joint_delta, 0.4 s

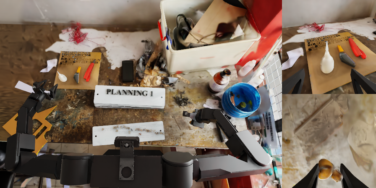R joints -27 76 48 -101 -52 51 51, 288 -373 39, 4 20 -98, 97 -23 0, 33. L joints 10 -61 -9 70 57 -34 -5, 489 496 123, 90 -35 -25, -36 -93 0, 75. Camera -7 -44 1234, 37 -1 -93, 1 -100 1

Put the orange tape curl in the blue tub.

R499517494501479488496489 L500500500500500500500501
